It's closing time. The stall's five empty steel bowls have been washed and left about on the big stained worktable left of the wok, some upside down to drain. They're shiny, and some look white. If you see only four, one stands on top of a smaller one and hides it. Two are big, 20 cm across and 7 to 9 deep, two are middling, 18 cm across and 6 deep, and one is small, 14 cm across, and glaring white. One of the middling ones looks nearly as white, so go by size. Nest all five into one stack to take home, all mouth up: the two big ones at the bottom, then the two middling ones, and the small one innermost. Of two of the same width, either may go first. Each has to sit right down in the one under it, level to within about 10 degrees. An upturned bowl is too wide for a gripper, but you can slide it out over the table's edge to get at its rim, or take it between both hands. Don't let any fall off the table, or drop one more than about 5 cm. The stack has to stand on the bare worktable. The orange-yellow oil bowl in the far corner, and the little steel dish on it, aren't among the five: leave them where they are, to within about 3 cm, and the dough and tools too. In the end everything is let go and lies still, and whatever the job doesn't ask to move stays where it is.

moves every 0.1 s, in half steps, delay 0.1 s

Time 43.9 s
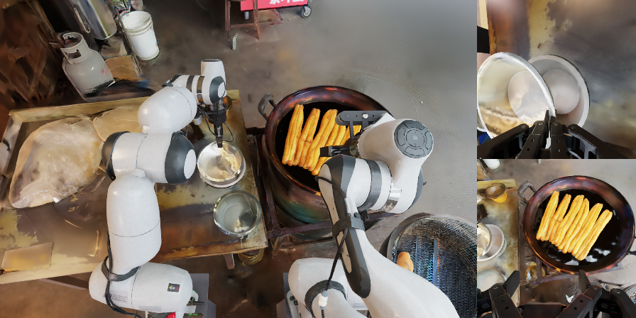C559 R577682365498588548600502500090e560637215 L480749418502592460489540591005e449639338

L510498505
L503500503
hold
hold
hold
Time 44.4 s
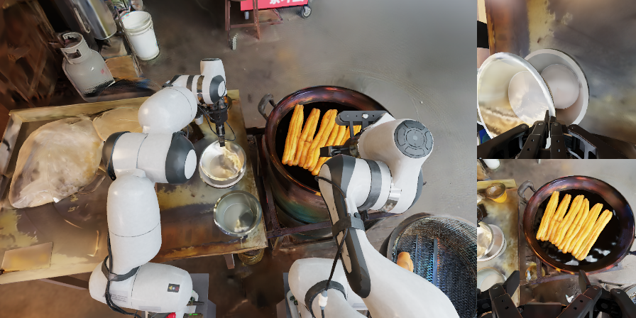C559 R577682365498588548600502500090e560637215 L482749418505592461488539591005e449640338

hold
hold
hold
hold
hold
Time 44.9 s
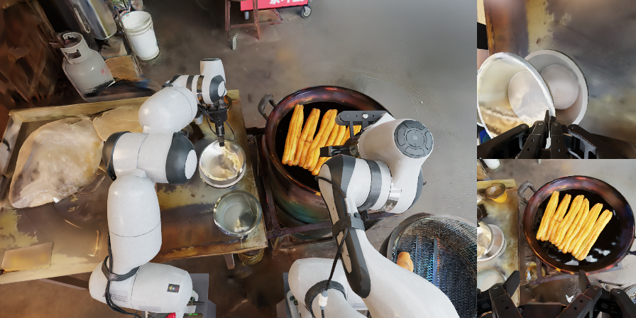C559 R577682365498588548600502500090e560637215 L481749419505592461489539591005e450640339

L494524513
L485550526
L482566535501500497495
L486582534
L491588530
L497574522
L501556516
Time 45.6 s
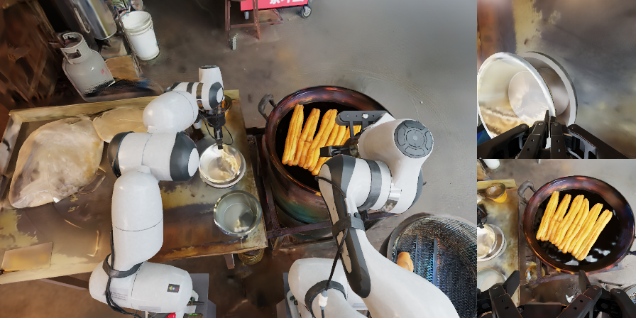C559 R577682365498588548600502500090e560637215 L478759422505592462490538592005e450645342

L500530513
L500510513
L499500511
L499496509
L498498507
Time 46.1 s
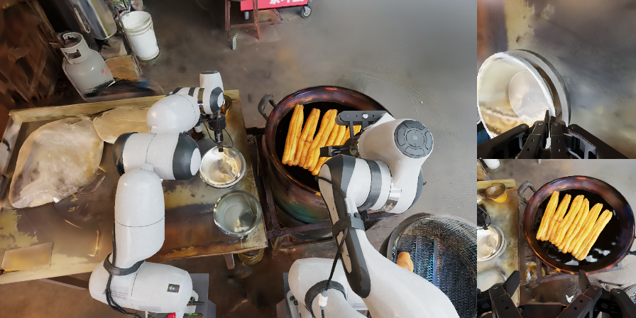C559 R577682365498588548600502500090e560637215 L479766423505592462490538592005e450649345

L499500504
L499500504499500498515
L499502503497500499515
L498502501497500499515
hold
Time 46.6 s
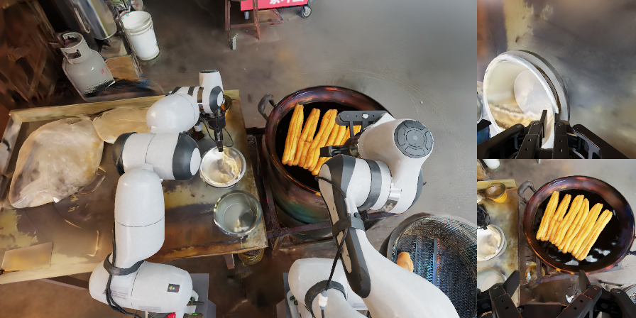C559 R577682365498588548600502500090e560637215 L478766424506592462490538592017e450649345

L502506499
L501506497
L501506497
L501506497
L501506497
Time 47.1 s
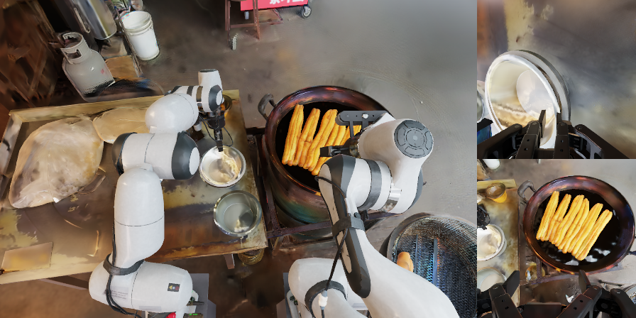C559 R577682365498588548600502500090e560637215 L478765424506592462490539592020e449649345

L501506497
L501506497
L501474504
L501440510
L507424496
L510416480
L516432446500500500522
L520450418498500501522
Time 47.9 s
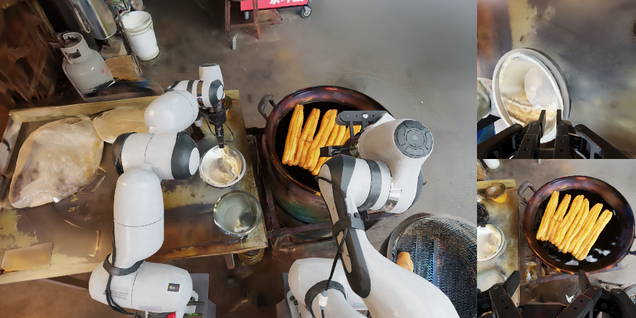C559 R577682365498588548600502500090e560637215 L480760425507592461491539592020e449649345

L516464413498498501521
L516476400498498501508
L519484397
L521488395502494499500
L521488388504494499500
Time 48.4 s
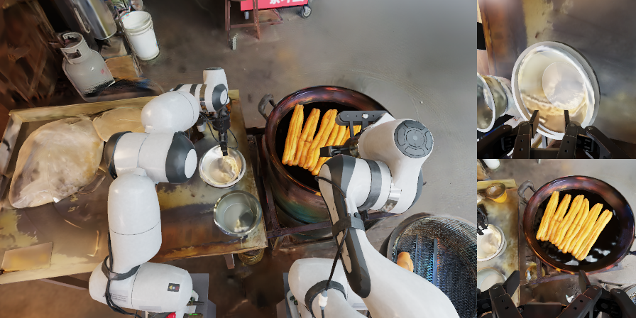C559 R577682365498588548600502500090e560637215 L484756414506591458495542590041e449641339

L520484384504494499500
L516482386504494501500
L513480384504494501500
L511480385504494501500
L511480391504494501500
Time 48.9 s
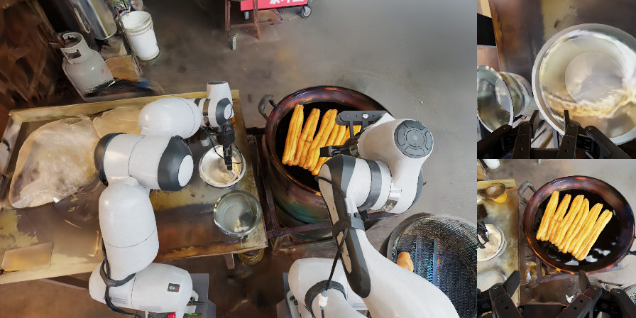C559 R577682365498588548600502500090e560637215 L490757395508589456497544590041e450631330

L504480415505494503500
L501480426507494502500
L501480437507492502500
L502482441507492502500
L501482445507492502500
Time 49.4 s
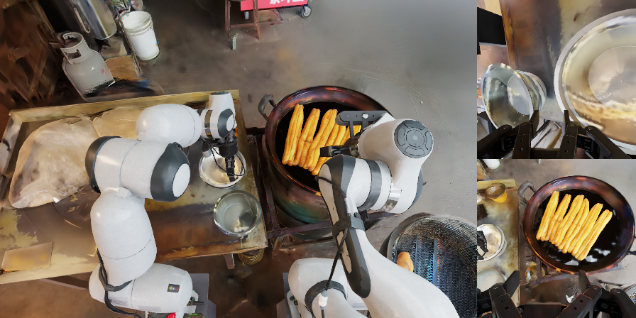C559 R577682365498588548600502500090e560637215 L492757383508589455498545589041e450626323

L501484451507492502500
L499484456507492502500
L498484461507492502500
L499484463507492502500
L499484465506492500500
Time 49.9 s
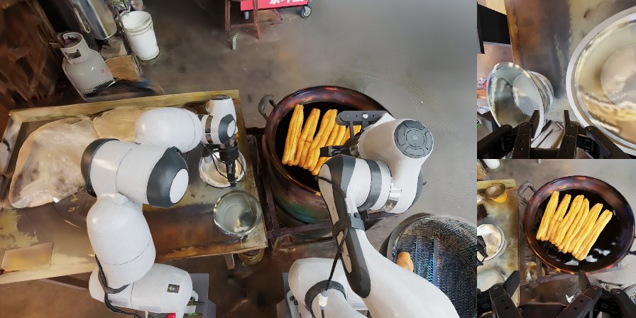C559 R577682365498588548600502500090e560637215 L493756377508589455498545589041e450623320

L500484466506492500500
L499484471507492502500
L497484478507492502500
L496484480507492502500
L496484482507492502500
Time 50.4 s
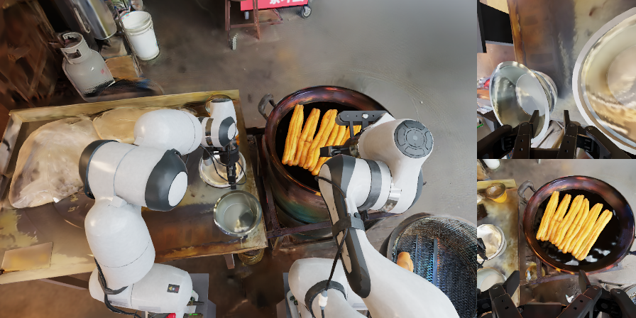C559 R577682365498588548600502500090e560637215 L494756375508589455498545589041e450622318

L497484484507492502500
L497486484507492502500
L495486485505494503500
L491488486503496503500
L491492490
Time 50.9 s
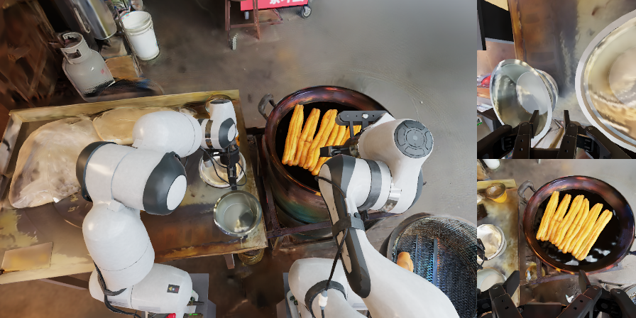C559 R577682365498588548600502500090e560637215 L494755374509590457497544590041e450621316

L495496497
hold
L501504504
L503506503
L503506503
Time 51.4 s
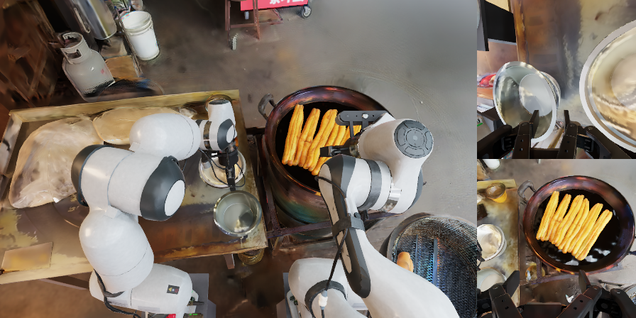C559 R577682365498588548600502500090e560637215 L493754372509590458495542590041e449619313

L503506503
L503506503
L503506503
L501506504
L502504506
L502502506
L502500506
L502498506
L501498504
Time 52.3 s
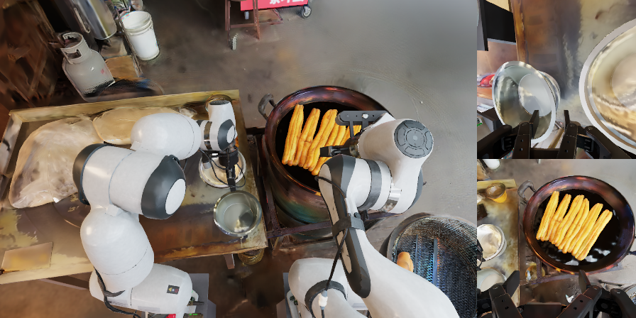C559 R577682365498588548600502500090e560637215 L493755372509590458495543590041e450620314

hold
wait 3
L503516484500500506500
L508534472500498513500
L510550465500498513500
L505560465502500512500
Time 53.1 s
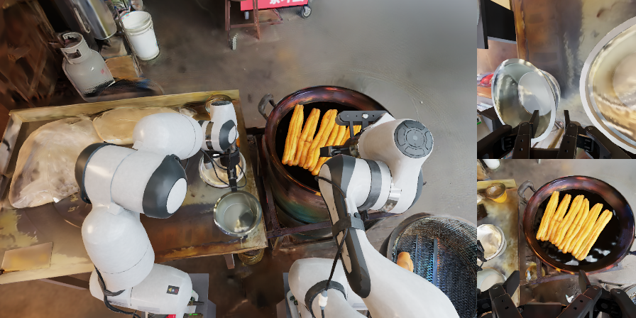C559 R577682365498588548600502500090e560637215 L494755372508590457494543590041e450620314

L496552474505502509500
L488542481504502507500
L484524490504502507500
L486510494504502507500
L486504496506504504500
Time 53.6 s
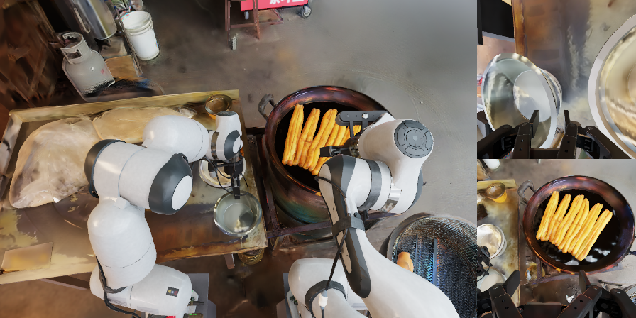C559 R577682365498588548600502500090e560637215 L497764367506590456492544589041e452622317

L487502498506504504500
L487502498506504504500
L486502496506504504500
L488502495504502505460
L492498494503500503460
L494496496503500501460
